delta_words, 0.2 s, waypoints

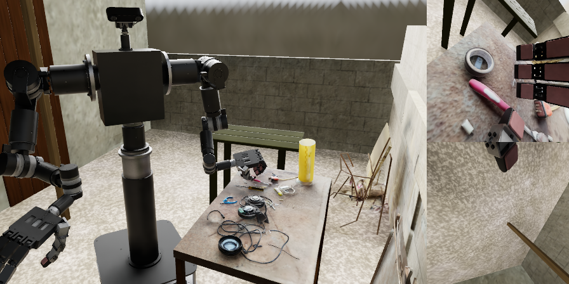R -609 761 866, 45 62 -64, -83 4 -55, 117, tips -37 84 167, 68 210 227, 66 239 203, 64 257 170. L 264 869 1794, 70 59 -39, -55 12 -83, 35, tips -20 -99 156, -31 -133 150, -39 -154 127, -38 -171 100. Base. Camera 906, 0 34 94, 100 0 0

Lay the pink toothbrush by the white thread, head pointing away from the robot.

Rt500500500i500500500m499500500r499500500 L down 5 away 1 tipaway 0 close 1t499500500i500500500m500500500r500500500 B500500500
